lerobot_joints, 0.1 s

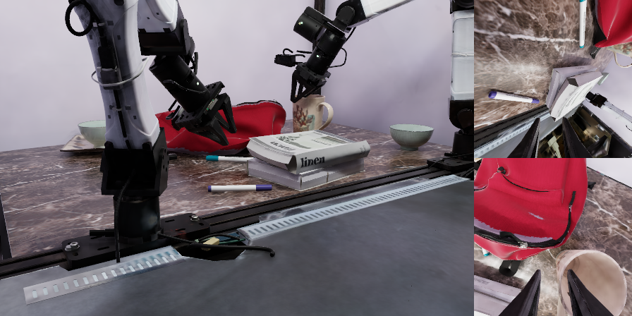R joints 40 95 73 -37 9 7, 353 -169 142, 50 20 -84, 44 -89 5, 40. L joints -37 71 42 -35 32 -65, 160 164 106, -4 -65 -76, 35 -72 60, 32. Camera -552 563 269, 83 -49 -25, -51 -86 -1
{"right_j1.pos": 39.6, "right_j2.pos": 94.7, "right_j3.pos": 73.5, "right_j4.pos": -36.5, "right_j5.pos": 8.6, "right_j6.pos": 6.5, "right_grip.pos": 42, "left_j1.pos": -36.9, "left_j2.pos": 70.9, "left_j3.pos": 41.9, "left_j4.pos": -35.1, "left_j5.pos": 32.4, "left_j6.pos": -64.7, "left_grip.pos": 35}

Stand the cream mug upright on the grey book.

{"right_j1.pos": 38.8, "right_j2.pos": 95.2, "right_j3.pos": 72.1, "right_j4.pos": -35.4, "right_j5.pos": 8.6, "right_j6.pos": 5.7, "right_grip.pos": 43, "left_j1.pos": -36.7, "left_j2.pos": 70.9, "left_j3.pos": 45.9, "left_j4.pos": -47.3, "left_j5.pos": 27.0, "left_j6.pos": -75.9, "left_grip.pos": 35}
